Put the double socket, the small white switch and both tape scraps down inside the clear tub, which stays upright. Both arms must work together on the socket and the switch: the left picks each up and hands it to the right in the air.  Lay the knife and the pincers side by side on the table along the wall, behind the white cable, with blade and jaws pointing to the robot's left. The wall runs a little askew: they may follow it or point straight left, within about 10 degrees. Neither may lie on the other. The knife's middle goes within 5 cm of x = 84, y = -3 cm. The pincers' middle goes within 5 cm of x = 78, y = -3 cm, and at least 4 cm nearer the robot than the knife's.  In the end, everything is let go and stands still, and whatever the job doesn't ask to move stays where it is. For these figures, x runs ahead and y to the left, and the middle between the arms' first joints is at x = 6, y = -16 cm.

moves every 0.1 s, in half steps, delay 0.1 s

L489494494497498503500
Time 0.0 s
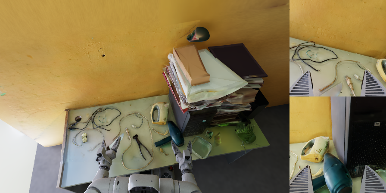C555 R565807365502538593600501497119e541762203 L438806369503537593594467510119e447763206

L479490485495498506500
L460486476490496510490e466476485
L454484471486494511490e457472483
L469488478488496511492
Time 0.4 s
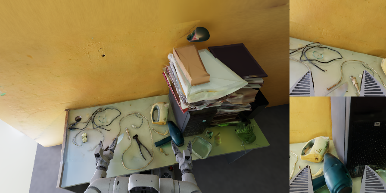C555 R565807365502538593600501497119e541762203 L432804366499542591595472514111e444760204

L479496485492498507500
L476502488492498507493
L472498490492498509494e392460503
L458506492488498511487
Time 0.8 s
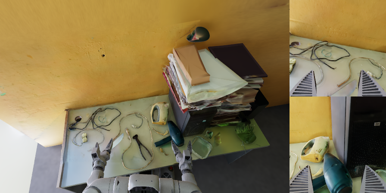C555 R565807365502538593600501497119e541762203 L425803363493547588596479519102e429755203

L445514492486496511490
L428532500483492512482
L413544509481490513487
L401558523480490512478e429580579
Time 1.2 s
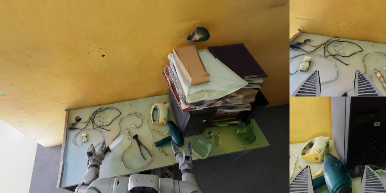C555 R565807365502538593600501497119e541762203 L412809361485557581596489526079e416758209

L399566536480490509486e414568593
L398566546479490506487
L400564553480490502495
L412546552484492500500
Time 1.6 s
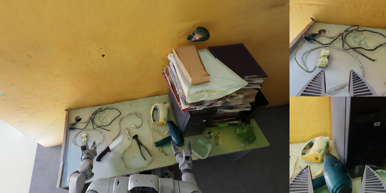C555 R565807365502538593600501497119e541762203 L392823366476568569594498535056e402771226

L425532548486494499500e417484590
L451516535488496498500e426462563
L466506526492496501500
L486502514
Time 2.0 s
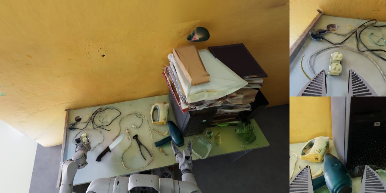C555 R565807365502538593600501497119e541762203 L379830374474575561592500539054e389770241

L497500507e488486506
Le493488499
L504504498
L504504498
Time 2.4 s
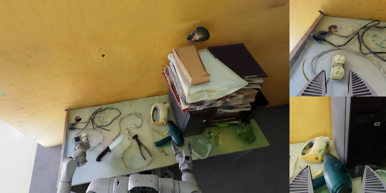C555 R565807365502538593600501497119e541762203 L377829375473575561592501540054e386768244

L504504498
hold
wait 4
L497504503
L496506505498502499500
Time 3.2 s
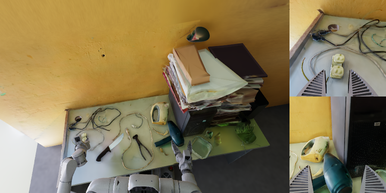C555 R565807365502538593600501497119e541762203 L378830375474575560592501539054e385768244

L492506507e485478503
L492504507499504502500e483476502
L492506504
L488506506
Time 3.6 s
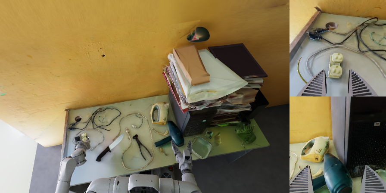C555 R565807365502538593600501497119e541762203 L378832376476576560593500537054e383765244

L488506506500502503500
L489504507e489484504
L491504505499502502500e488480506
L489506504
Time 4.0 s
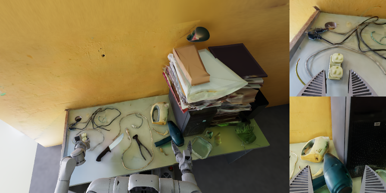C555 R565807365502538593600501497119e541762203 L377834377477576560593500536054e382764245

L491506505497502503500
L493504505
L491504508500502503500
L491506508500504503500
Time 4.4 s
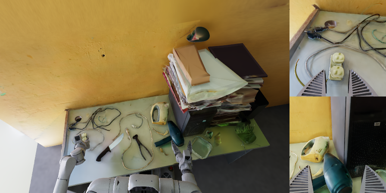C555 R565807365502538593600501497119e541762203 L377835378477577560594501535054e381763246

L492506507
L492504504
L492506504e492488507
L492506507e492490507
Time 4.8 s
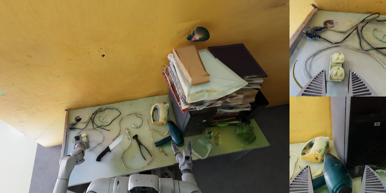C555 R565807365502538593600501497119e541762203 L376837379478577560594501534054e381762247

L492508504
L492504504
L492504507
L491504508
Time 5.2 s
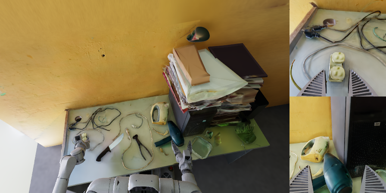C555 R565807365502538593600501497119e541762203 L376839379478577560594501533054e380761248

L492504509
L492502507
L492500507
L493498505
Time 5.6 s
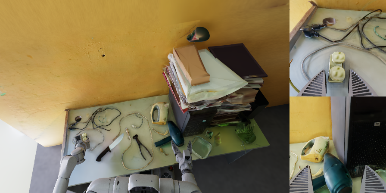C555 R565807365502538593600501497119e541762203 L376840380478577560594501533054e380762248

L493498505
L493498505
L495498503
L495498503
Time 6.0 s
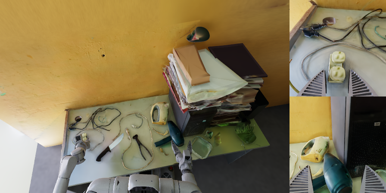C555 R565807365502538593600501497119e541762203 L376841380478577560594501533054e380762248

L495500503
L495500503
L493500502
L493500502
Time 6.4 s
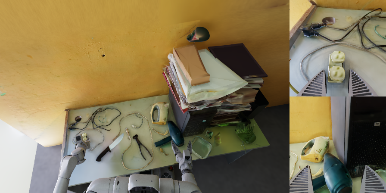C555 R565807365502538593600501497119e541762203 L376841380478577560594501533054e380762248

L493500502
L493502502
L500500500500500500500
hold
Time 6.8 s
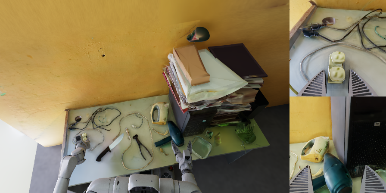C555 R565807365502538593600501497119e541762203 L376841380478577560594501533054e380762248

hold
L497498500
L497496500
L498494499
L498494499
L496494499
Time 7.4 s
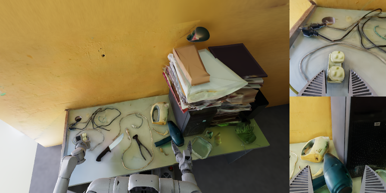C555 R565807365502538593600501497119e541762203 L376841380478577560594500533054e380762248

L497496500
L497498500502500501483
L498498499500500500483
L497498500500500503460
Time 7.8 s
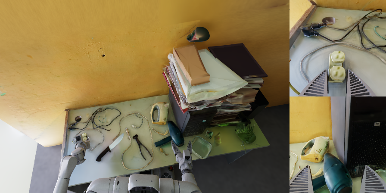C555 R565807365502538593600501497119e541762203 L376841380479577560594500533040e380762248

L497498500500500503465
L499498502500500500467
L497500500500500500467
L497500500500500500467
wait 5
R490500502501496498500 L500484497
R481500508501492496500 L501468496500500503490
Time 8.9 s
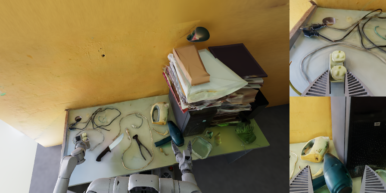C555 R564807365502538593600501498119e542763203 L375840380478577560594501534034e380762248

R455500517502480491488 L513458493499506504490
R433500525504472488488 L518454491499510504490
R414498530505464484483 L536452493497524507490
R396492536505456481490 L554454497496536512490
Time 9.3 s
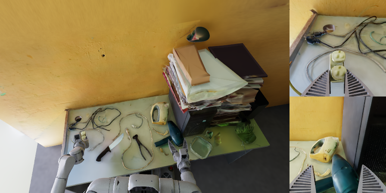C555 R555807368491536593599494512103e549767205 L377831379478576561596504529034e379758247

R390490537506454479484 L577462503496544512490
R391488535506454479490 L585466507497544513490e476442517
R398490531508454481486 L601470512499548514490e474438525
R405488528508456481492 L617476515499552514490
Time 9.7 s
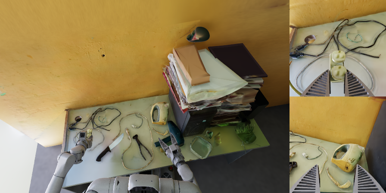C555 R536806374470536588591483538083e563778213 L389823380489576564599511504034e376751248

R415490526508458481487 L633478517501556514490
R419488524507460482492 L641480519504558514490
R426490522507462482489 L648488514504560514490e483448559
R430490520508462484493 L647488516506560512490e485446565
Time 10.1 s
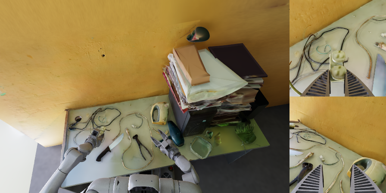C555 R516804378447538576570469564064e580790233 L416818385508574567590523463034e371741258

R435492517507460485491 L636492510507556511490
R438492516507460485495 L624494506508554512490
R443490516508462484500 L612494498507550511490
R447490514508462484500 L605494495508548509490
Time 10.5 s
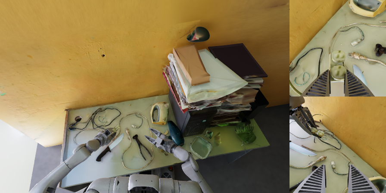C555 R502804380432542561547461579053e590794254 L440815388526572564568534434034e369733269

R453492513510460485500 L593494493508546509490
R456492513510460485500 L586494490508546509490
R461494513510462485500 L575492486510546510490e503498525
R467494512510462485500 L569490481510546510490e502504520
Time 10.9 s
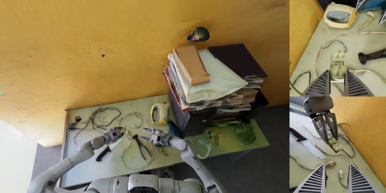C555 R492805380422547542519454587053e597793274 L457814387541571558540543419034e370728277

R474494510509466486500 L557476487512542510490
R481492510509474489500 L547478487511538509490
R488492508505482494500 L533488485508528506490
R495494506504488495500 L519492490505518504490
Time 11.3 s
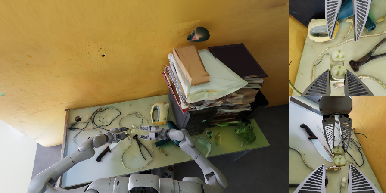C555 R487805381419553527496450587053e598790290 L467811385550570550514551415034e370728280

R496496505504494498500 L511496493502508501490
R497496500 L507498498e500512500
L504500498e498512499
L503492503
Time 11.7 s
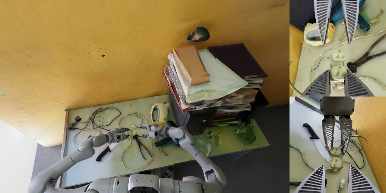C555 R486805381419553524492449586053e598790293 L469811383552571548509551415034e370728280

L503496500
L504498498
L503502497
hold
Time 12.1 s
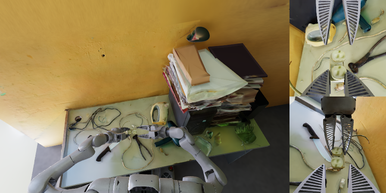C555 R486805381419553524492449585053e598790293 L469810384552570548509552415034e370729280

hold
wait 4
R488504506
R477508510
R470512512
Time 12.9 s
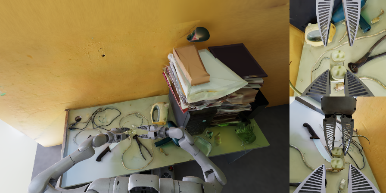C555 R485806381419553524491448585053e597790293 L469810384552570548509552415034e370729280

R467516515
R474514513
R480508512
R487508510
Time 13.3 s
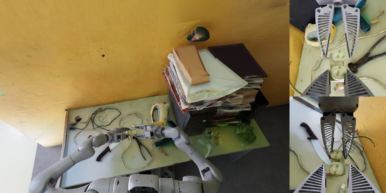C555 R479809383419553524491448585053e594792296 L469810384552570548509552415034e370729280

R489506507e500496510
R495504503e505496507
hold
R500500500498500499460
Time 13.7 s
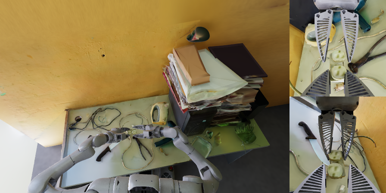C555 R477810384419553525492448585053e593792297 L469810384552570548508552415034e370729280

R500500500498500499460
R501502498498500499466
R500502497499500502468
R500502497499500502468
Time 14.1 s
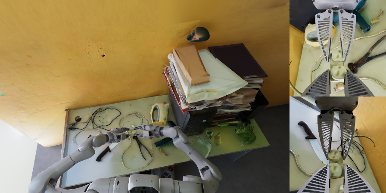C555 R477809385419553525492448585033e593792297 L469810383552570548508552415034e370729280

R500500497500500500468
R498500499
hold
hold
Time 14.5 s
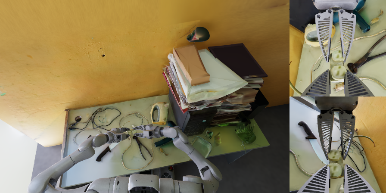C555 R477810384419553525492448585033e593792297 L469810383552570548508552415034e370729280

hold
L499500502500500500519
L500500500500500500518
L500500500500500500518
L500500500500500500505
hold
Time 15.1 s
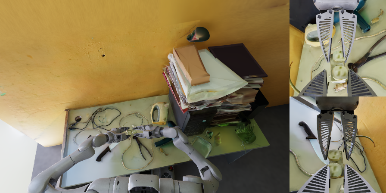C555 R477810384419553525492448585033e593792297 L469810383552570548508552415049e370729279

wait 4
R508496499 L492488494
R515490497 L484478485
R540484489497502500490 L478472477
R555482480494502501490 L475472474
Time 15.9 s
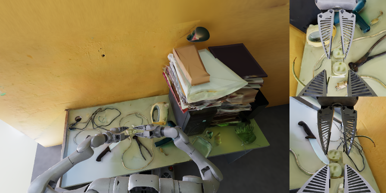C555 R478808385419553526492447585033e594791297 L468807383552570549508553415050e370730277

R578494471488508498490 L484484482490506502500
R593502465484510497490 L495496491483514505500e502492532
R600514463480512496490 L501504511483516505496e505478561
R596516464480512496490 L504506527486514504500
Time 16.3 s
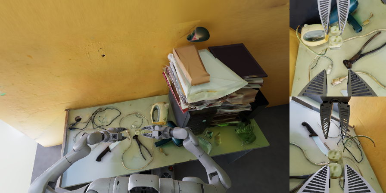C555 R496804381421555527498453588033e603786289 L464805379553575540502546411050e370730276

R594516463483512496490 L504506524491510505500
R593516465483512496490e543458437 L504506514495508503500
R594518463481512498490e540456437 L505508507494506501500
R600518465483512496490 L503508505494504501500
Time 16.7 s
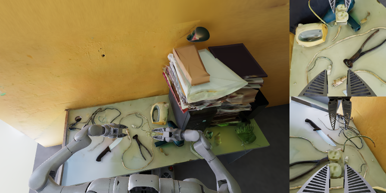C555 R516803377425559529506462592033e611780278 L465807383553578532495540409046e371724286

R601518461480512496490 L504500511496504502500
R600516463480514496490 L505490519
R602514467481516498490e520462447 L503478531504504501500
R603514468481516498490e522456448 L502490523500504503500
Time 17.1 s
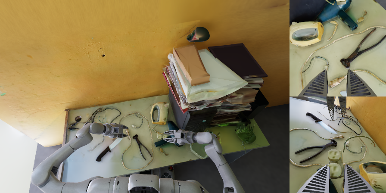C555 R535804372429564529512470595033e614776269 L465810383553580527493537407046e372725291

R603522465480514496490 L501486527500504503500
R600518468481516498490 L501480534e500524526
R604514474484518497490e512466463 L501486540502506504500e501556537
R607518476484518495490e518456465 L506506533495508503500
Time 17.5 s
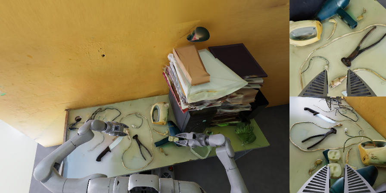C555 R559806367435570530524481595033e617769260 L465813386552582523488533406046e372729298

R602524469481516495490 L515500558495510503494
R602520472481516495490 L517514565492512507494
R609520477484520495490e514460480 L524514566491514505495
R609522477484522492490e516448480 L523512560491516505500
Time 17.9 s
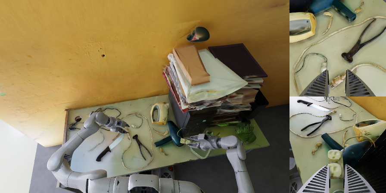C555 R580808363442575530536490593033e619763255 L466820393548587512480525405040e377742312

R595528474482518493490 L520514552492514507500e540472587
R586526477483518496490 L511506556497512507500
R575518484488516496490 L513502554495512506500
R559518484488514496490 L517510545492514507500
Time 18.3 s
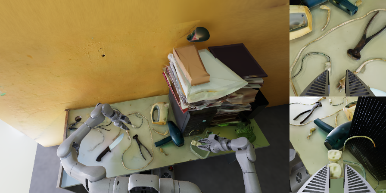C555 R600812359450581530548497588033e622755253 L468827401544590500469515406039e386741329

R539514490493508497490e509464495 L517506545492514509500
R525510492494506498490e509464495 L517504542492514509500
R506510489 L517496537494512508500
R501504496 L516494531495510506500e566452551
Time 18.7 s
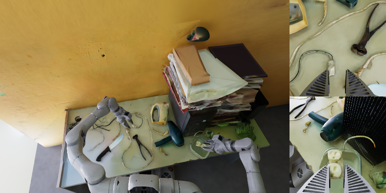C555 R607814358453584529553500585033e623750252 L470832407537592490460506409039e398732344

L512490520499506502500
R497498503e504484498 L510486513
R496498502e504484498 L506494502
R497502497 L506498499
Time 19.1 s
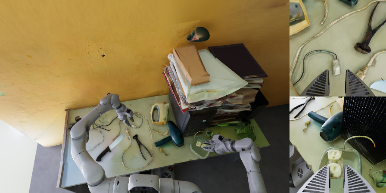C555 R608815358453584529553500585033e623748252 L471832411534593487457504410039e405727349

L504498498
R497496503 L504498498
R497498500
hold
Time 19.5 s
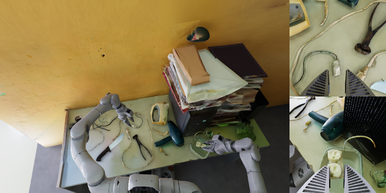C555 R607815357453584529553501585033e624748252 L472832411535593487457504410039e405727349

hold
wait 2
L500504500
L499508502500498500500
L499512502499496502500
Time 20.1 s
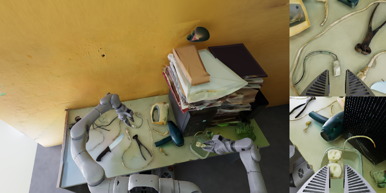C555 R607815357453584529553501585033e624747252 L472832411535593487457504410039e405727349

L498512499e511480506
L498512499e511476506
L500498513503496500500
L502504507
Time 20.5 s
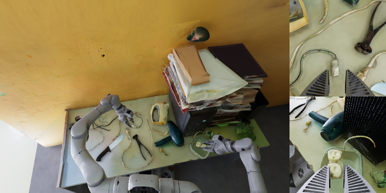C555 R607815357453584529553501585033e624747252 L472834411535593487458503409039e406725350

L498508499
L500510497e509484505
L500514497498496499500e512480507
L502502510
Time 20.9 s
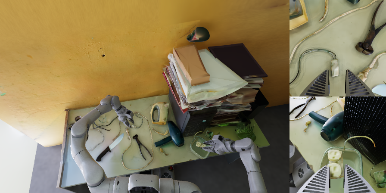C555 R607815357453584529553501585033e624747252 L472837410535593487460502408039e407724351

L502498507
L503504500
L503510500499498502500
L504512498e512490507
